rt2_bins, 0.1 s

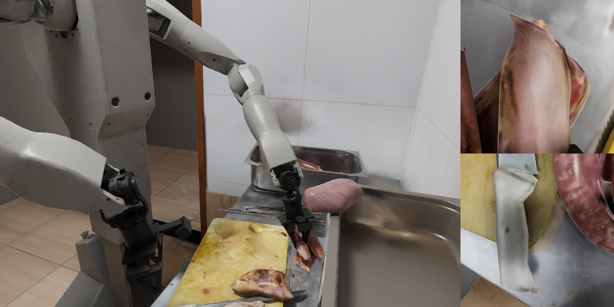R 438 -237 184, 19 18 -97, 67 -74 -1, 89. L 625 186 60, 29 -10 -95, -78 -60 -17, 30. Base. Head 7 63. Camera 834 -573 640, -49 80 -34, 85 53 0

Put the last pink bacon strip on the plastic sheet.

0 128 128 128 128 128 128 3 128 129 126 128 128 128 185 128 128 128 128 128
